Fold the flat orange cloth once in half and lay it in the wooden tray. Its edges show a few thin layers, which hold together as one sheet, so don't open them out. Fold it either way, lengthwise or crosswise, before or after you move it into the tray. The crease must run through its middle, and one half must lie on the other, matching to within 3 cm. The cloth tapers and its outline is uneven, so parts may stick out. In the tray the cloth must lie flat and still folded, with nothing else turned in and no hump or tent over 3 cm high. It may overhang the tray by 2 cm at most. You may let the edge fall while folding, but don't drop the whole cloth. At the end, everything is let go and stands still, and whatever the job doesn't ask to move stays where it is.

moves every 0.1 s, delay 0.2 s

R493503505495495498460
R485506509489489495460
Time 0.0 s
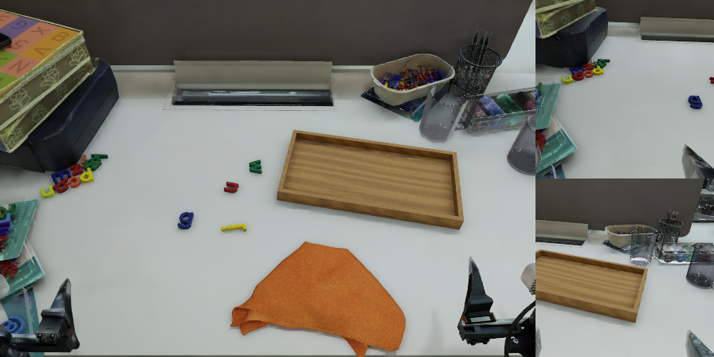C547 R574615323501506600599490499088 L427623324504521598600498496088

R474504515484481493475
R469503518482478491494
R466506519480476490500
R466509518479475490500
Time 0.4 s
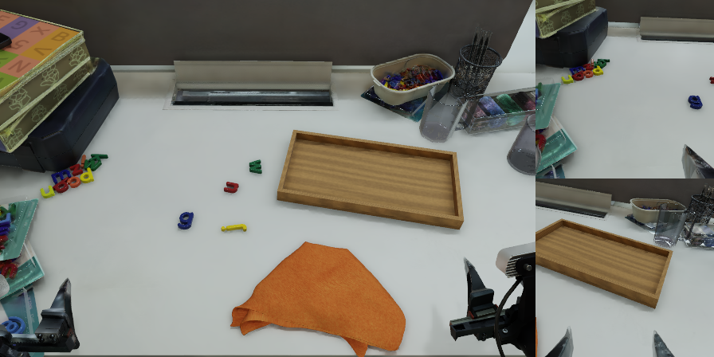C547 R567619328484529594597484521048 L427623324504521598600498496088

R467512517477475490500
R467513515477475490500
R467515514477475490500
R467517513476475491500
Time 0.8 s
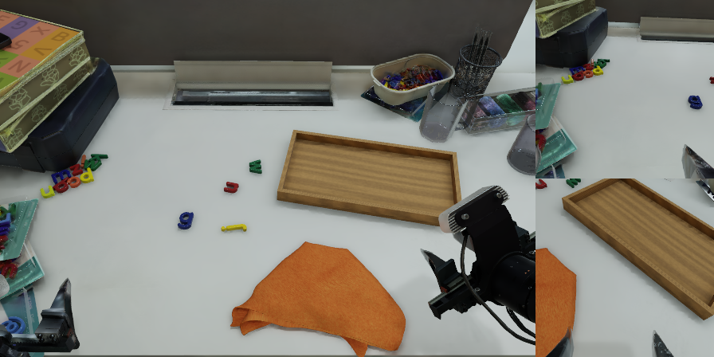C547 R555623337464559573583483554048 L427623324504521598600498496088

R468518512476475491500
R468519511476475491500
R468521510475475491500
R469522508474475491500
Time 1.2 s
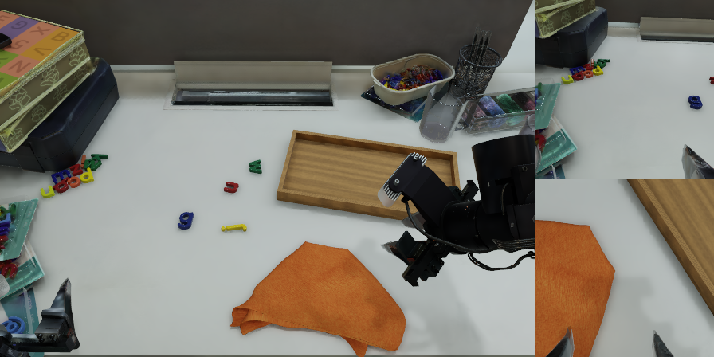C547 R544628343457579543563492577048 L427623324504521598600498496088

R470524507474476491500
R471524506474476491500
R477521502477479492500
R483517499480483493500
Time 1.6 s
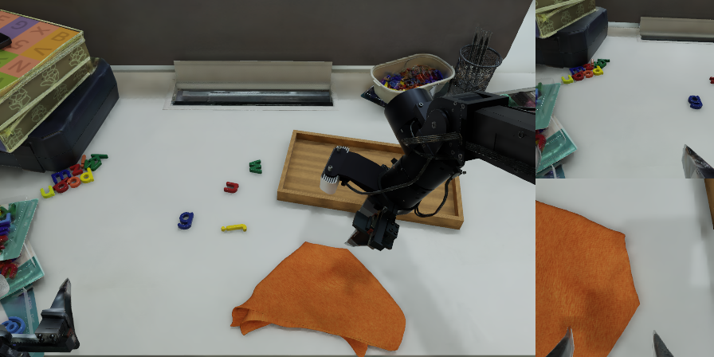C547 R530638352463593498534515593048 L427623324504521598600498496088

R493508495488491496500
R499502491493496499500
R501496493497499500500
R500497495
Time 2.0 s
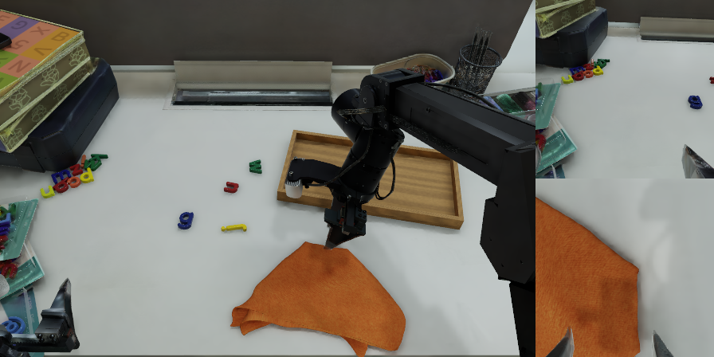C547 R525644353470593479521527594048 L427623324504521598600498496088

R500498495
R500498495
R500498496
R500498497
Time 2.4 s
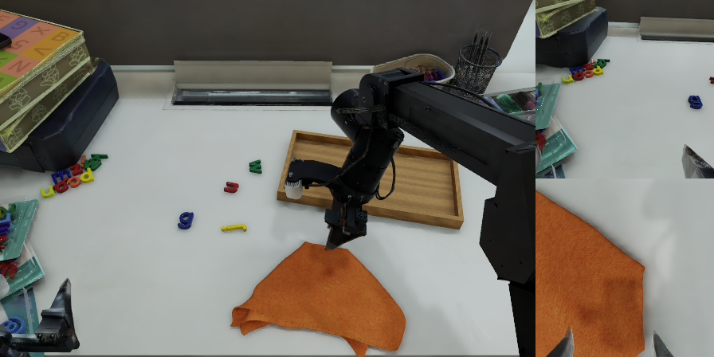C547 R525644353471593479521528594048 L427623324504521598600498496088

R499498498
R499498499
R499498500
hold
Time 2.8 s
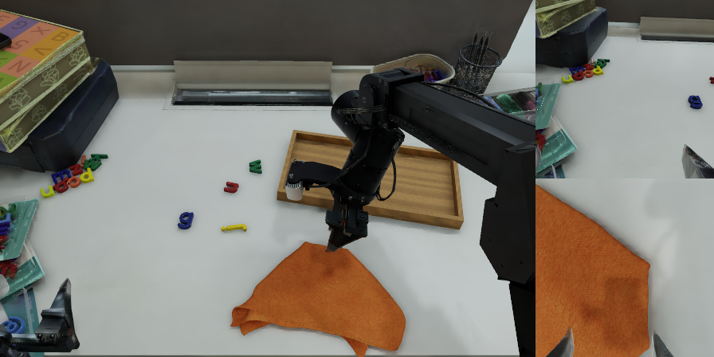C547 R525643352470593478521529593048 L427623324504521598600498496088

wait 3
R500502501
R500506502
R500508503
R500510503
R500512502
R500513502
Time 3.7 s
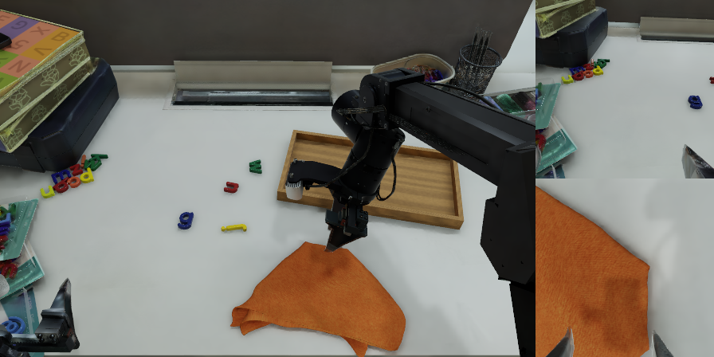C547 R525644352470593478521529594048 L427623324504521598600498496088

R500512502
R500512502
R500512502
R500510501
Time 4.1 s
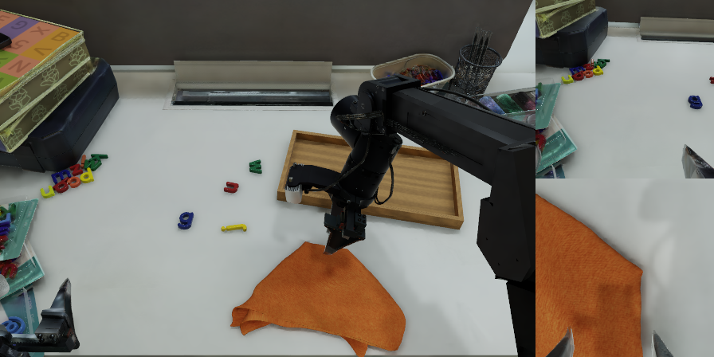C547 R525647353470593478521529594048 L427623324504521598600498496088

R500510501
R500511501
R500513500
R500513500
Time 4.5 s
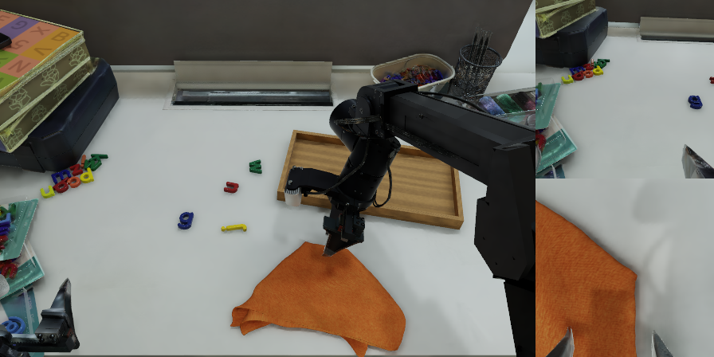C547 R525649353470593478521529593048 L427623324504521598600498496088

R500513500
R500513500
R500512500
R500500500
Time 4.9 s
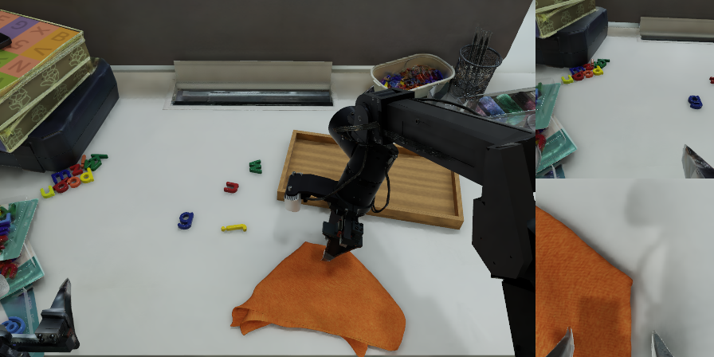C547 R525652353470593478521529593048 L427623324504521598600498496088

R500500500500500500500
hold
R501502500
R500502500
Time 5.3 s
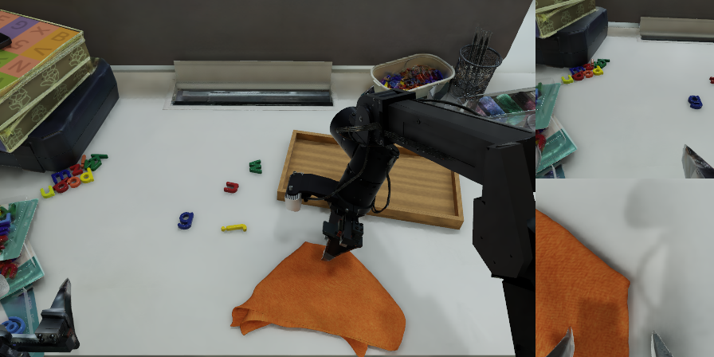C547 R525652353469592478521529593047 L427623324504521598600498496088

R500502500
R501502500500500500460
R501502500500500500460
R500502500500500500468
R500501500500500500487
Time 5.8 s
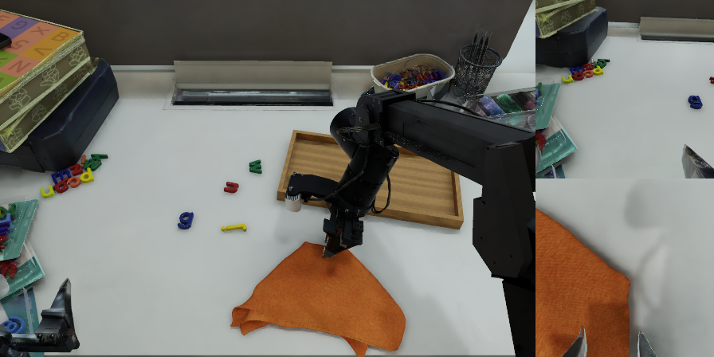C547 R525652353469592478521529593012 L427623324504521598600498496088

R500501500500500499491
R500501500500500500491
R501501500500500500491
hold
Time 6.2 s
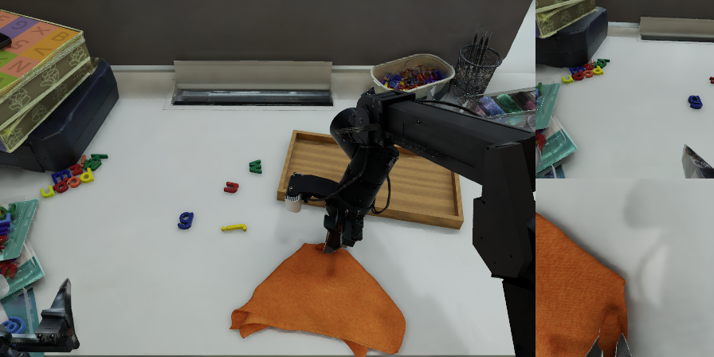C547 R525652353469592478521529593009 L427623324504521598600498496088

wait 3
R503495506503500499491
R507490511506500498491
R511483519511499497491
R515477525514499497491
R517477531515499496491
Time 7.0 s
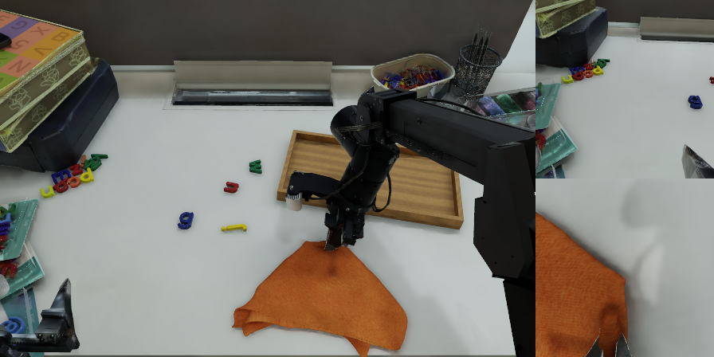C547 R527650356471594482520524595009 L427623324504521598600498496088

R519481533515499496491
R522486536516499496491
R524488540516499496491
R525488543517499496491
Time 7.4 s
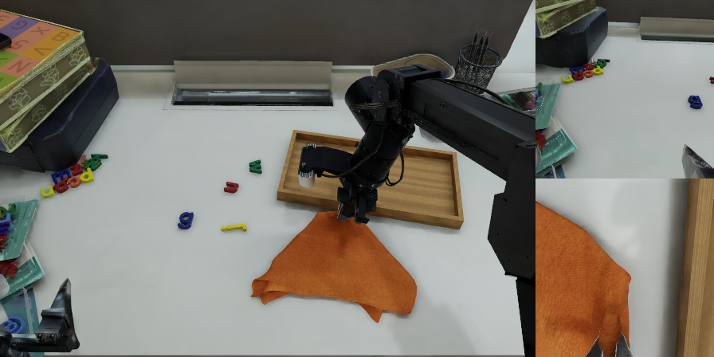C547 R533644368474597499520506598009 L427623324504521598600498496088

R524492543517499496491
R524496544516500495491
R522495546516500495491
R520495547517500496491
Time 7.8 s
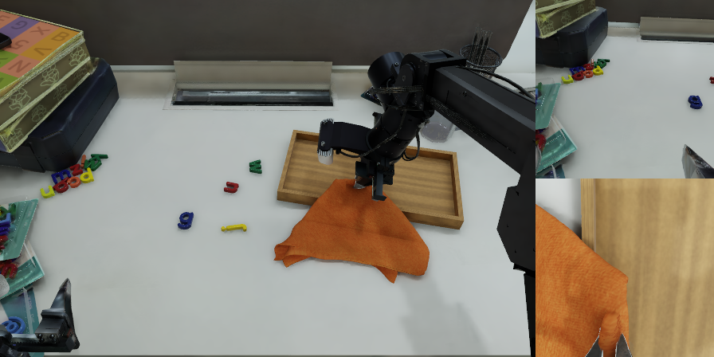C547 R542641383478596519519485597009 L427623324504521598600498496088

R518495548517499496491
R517494549517500496491
R516493548517500496491
R514490546516500497491
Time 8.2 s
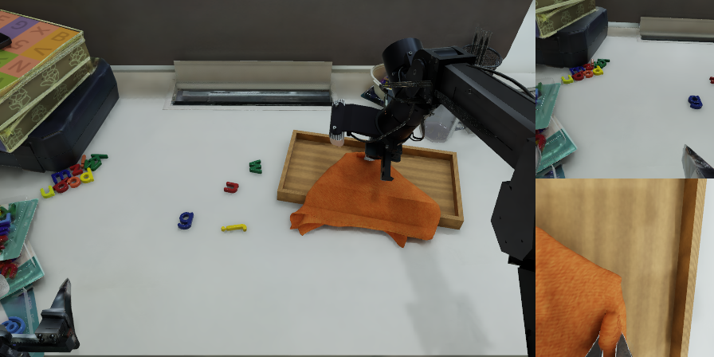C547 R548640400482591537517466593009 L427623324504521598600498496088

R512488544515500497491
R510488536513500497491
R508490529511501498491
R505492518507501499492
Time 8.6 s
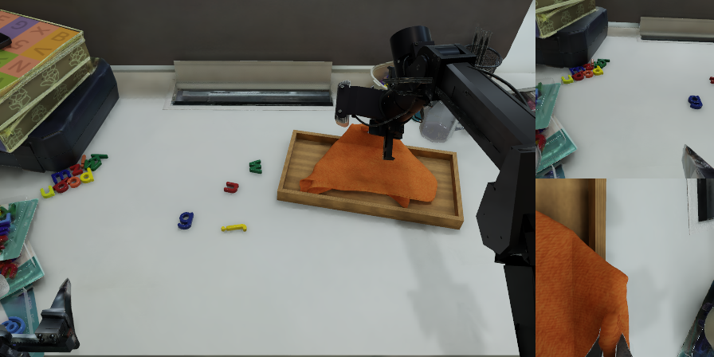C547 R552638415484584551515450586009 L427623324504521598600498496088

R503494510504501499492
R502495505
R502497503
R501497502
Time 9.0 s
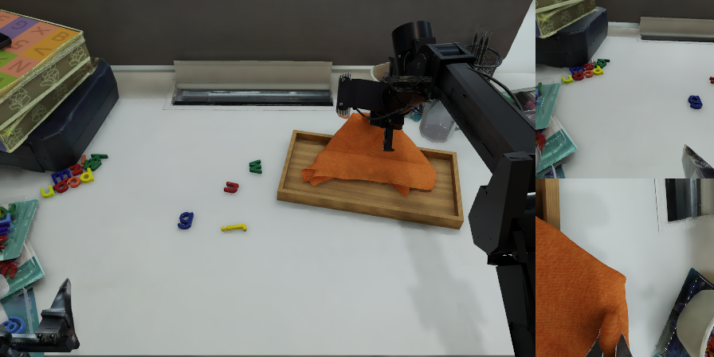C547 R553637419485582556515446583009 L427623324504521598600498496088

R501497502
R501497502
R501497502
R500497502
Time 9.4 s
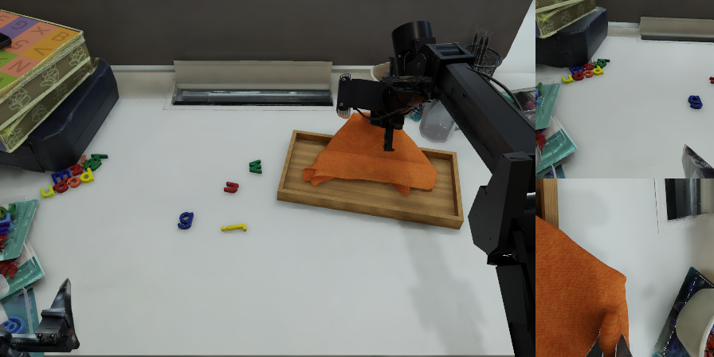C547 R554637420486582556515446583009 L427623324504521598600498496088

R500497501
hold
hold
hold
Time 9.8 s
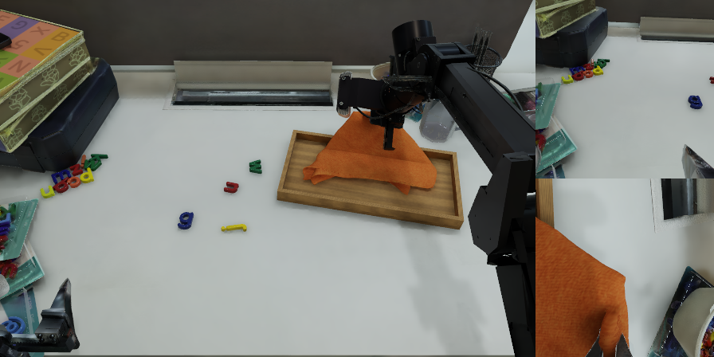C547 R554636420486581556515445582009 L427623324504521598600498496088

hold
R498496493
R496492485500501500492
R494487477501503500492
R491485473502503500492
